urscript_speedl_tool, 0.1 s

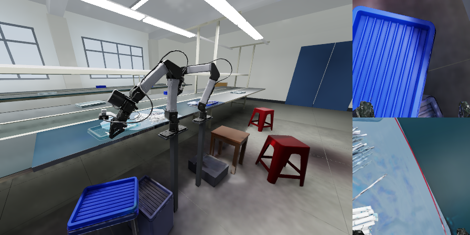R -12 164 1149, -23 80 55, 93 2 37, 50. L -337 286 574, -53 81 -26, -48 -3 88, 49. Camera 371, 0 32 95, 100 0 0

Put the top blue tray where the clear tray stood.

speedl(in_tool([0.036, 0.142, 0.006, -0.07, -0.02, 0.14]), a=5) # right
rq_move(120) # right
speedl(in_tool([-0.037, -0.067, 0.006, 0.26, 0.01, -0.33]), a=5) # left
rq_move(121) # left
